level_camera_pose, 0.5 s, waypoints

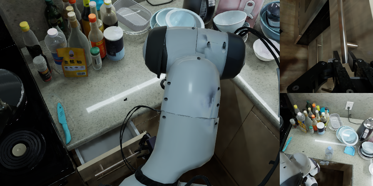R -3 1111 438, -70 71 5, -43 -47 77, 21. Camera 1030, 0 83 55, 100 0 0
R499778359430571505457453577021

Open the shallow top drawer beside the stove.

R504778351432573503456456578020
